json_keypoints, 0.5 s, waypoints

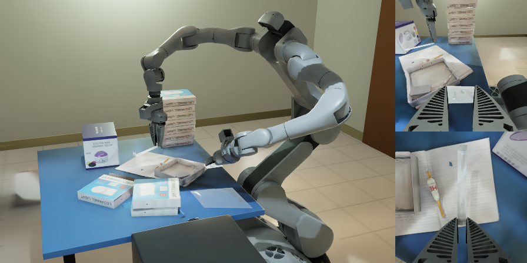R 481 -254 81, -1 3 -100, 54 -84 -3, 18. L 318 83 96, 4 -82 -57, -100 -3 -3, 60. Camera 970 1691 872, -32 -88 -34, -94 34 0
{"right": {"points": [483.2, -257.3, 201.4, 471.2, -238.0, 82.0, 491.6, -269.7, 80.8]}, "left": {"points": [313.3, 181.7, 164.6, 278.7, 82.0, 95.0, 358.2, 84.5, 97.3]}}

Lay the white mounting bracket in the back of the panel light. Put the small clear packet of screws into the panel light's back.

{"right": {"points": [454.9, -195.2, 202.8, 449.4, -171.2, 84.3, 460.1, -200.4, 82.0]}, "left": {"points": [279.2, 177.6, 157.9, 269.7, 73.3, 88.9, 340.2, 92.4, 88.9]}}
